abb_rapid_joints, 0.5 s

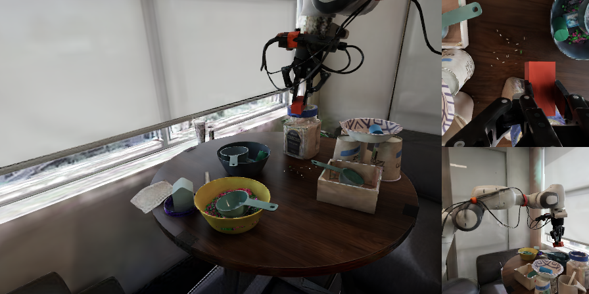R joints -15 21 11 -71 -1 99 73, 691 -67 223, 12 7 -99, 97 22 13, 29. Camera 300 616 401, 68 -62 -38, -69 -72 -7
MoveAbsJ [-15.1,21.1,10.8,-70.6,-0.5,98.5,72.6], vmax, fine, tool0;
g_MoveTo 28.8;

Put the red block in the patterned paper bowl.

MoveAbsJ [-22.8,15.0,10.9,-77.4,7.1,90.8,60.1], vmax, fine, tool0;
g_MoveTo 19.0;
